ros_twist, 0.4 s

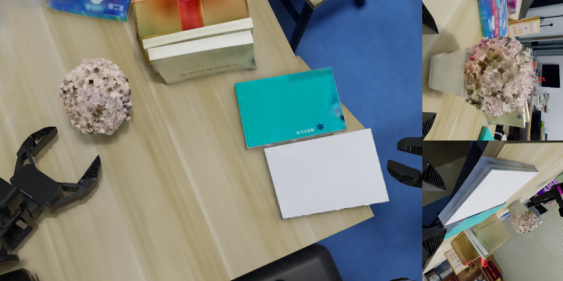R 220 -323 14, 67 74 -10, 48 -33 81, 49. L 467 209 49, 55 -79 -26, -82 -57 0, 93. Camera 216 58 901, 18 -7 -98, -38 -93 0

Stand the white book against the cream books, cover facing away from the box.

right_twist: {linear: {x: -0.057, y: 0.046, z: -0.020}, angular: {x: -0.50, y: -0.85, z: 0.25}}
right_gripper: {position: 0.055}
left_twist: {linear: {x: 0.000, y: 0.000, z: 0.000}, angular: {x: 0.00, y: 0.00, z: 0.00}}
left_gripper: {position: 0.094}
